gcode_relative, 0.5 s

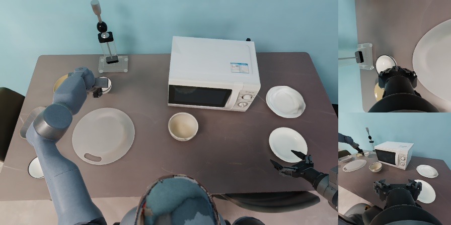R 294 -454 254, 73 31 -60, 37 -93 -4, 103. L 737 363 51, 37 0 -93, -93 0 -37, 7. Camera 15 19 1121, 48 -3 -87, -2 -100 2

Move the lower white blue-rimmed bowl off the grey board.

T2 G91 G1 X13.2 Y-1.9 Z-12.1 A0.0 B0.0 C0.0 S0.0
